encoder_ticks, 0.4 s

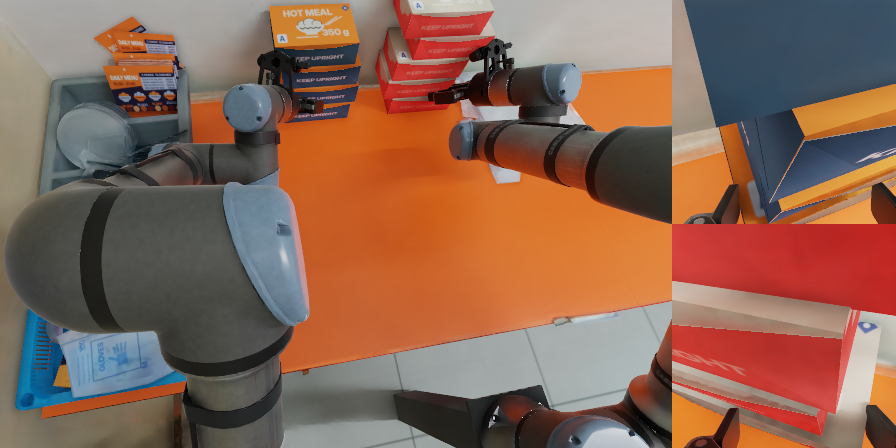R joints -92 -134 -95 -1 112 -12, 789 -366 63, 61 35 -71, 36 -92 -15, 86. L joints -96 -136 -91 0 73 5, 791 8 66, 61 -36 -71, -36 -92 15, 87. Camera 187 83 770, 36 -15 -92, -17 -98 9
1004,522,968,2037,3319,1913,86,957,501,1008,2045,2882,2105,87

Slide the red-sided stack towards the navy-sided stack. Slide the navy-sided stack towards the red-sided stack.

1031,529,956,2051,3301,1935,87,930,491,1027,2041,2900,2085,88
